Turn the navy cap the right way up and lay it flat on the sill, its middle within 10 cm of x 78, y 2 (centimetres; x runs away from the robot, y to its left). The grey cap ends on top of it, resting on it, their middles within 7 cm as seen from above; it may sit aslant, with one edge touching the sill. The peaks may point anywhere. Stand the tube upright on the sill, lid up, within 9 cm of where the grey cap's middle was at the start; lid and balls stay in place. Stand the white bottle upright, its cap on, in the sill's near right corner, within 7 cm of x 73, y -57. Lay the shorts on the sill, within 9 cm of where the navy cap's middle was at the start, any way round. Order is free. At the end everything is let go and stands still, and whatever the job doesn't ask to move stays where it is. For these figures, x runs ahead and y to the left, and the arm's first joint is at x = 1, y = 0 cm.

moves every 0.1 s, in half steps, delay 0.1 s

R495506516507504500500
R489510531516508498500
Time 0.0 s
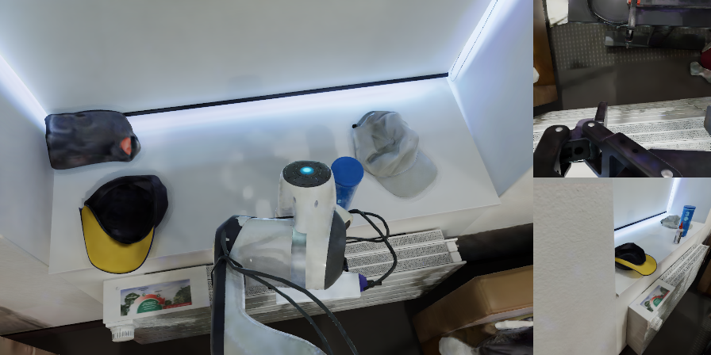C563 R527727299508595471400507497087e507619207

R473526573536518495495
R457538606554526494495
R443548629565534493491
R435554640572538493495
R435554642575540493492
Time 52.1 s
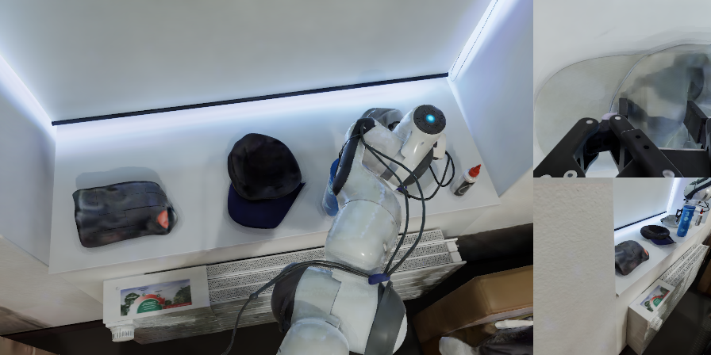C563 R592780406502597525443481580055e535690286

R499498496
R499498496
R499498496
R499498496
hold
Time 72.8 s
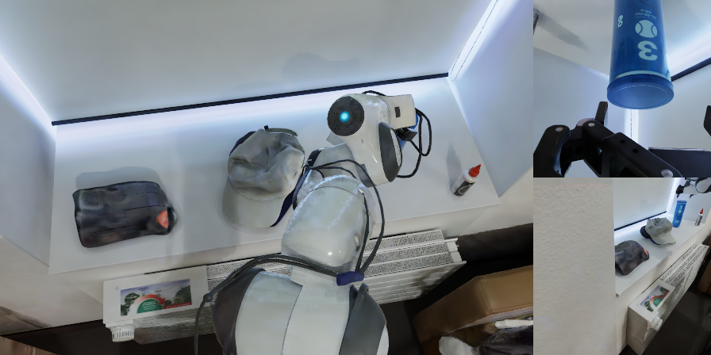C563 R581726406547573549429499570087e516647272

R465458441
R481480462
R492492476
R498498487
R500498493
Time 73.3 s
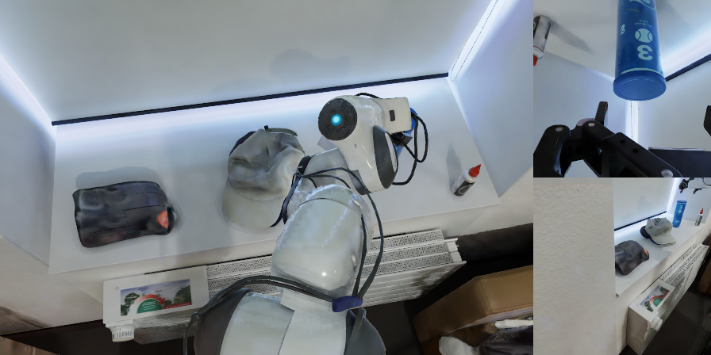C563 R576722399546574548429498571087e513639264

R500496497
R499492498
R500492500
R500492500
R501494502
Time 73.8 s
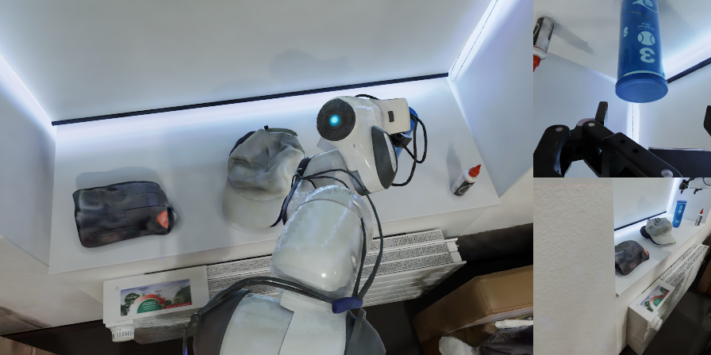C563 R576722398547574547429500571087e513638264

hold
hold
hold
R501502504
R501502504
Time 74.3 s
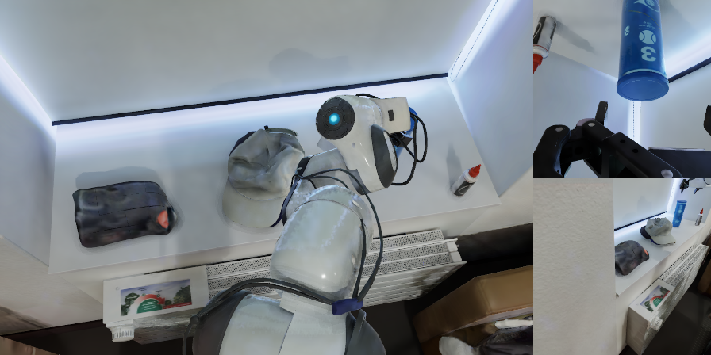C563 R576721398547575547429500571087e513638264

R501502504
R501502504
R501502504
R501502504
R501502504
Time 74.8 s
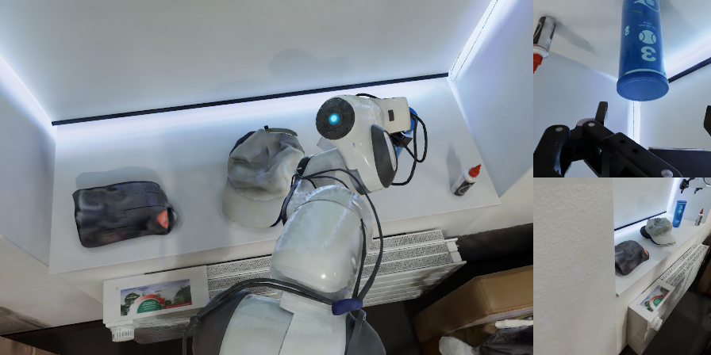C563 R576721398547574547429500571087e513638264

R501502504
R501502504
R500502503
hold
hold
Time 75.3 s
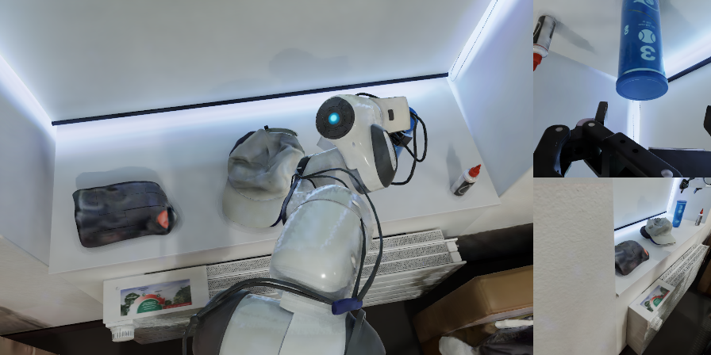C563 R576721398547574547429500571087e513638264

done
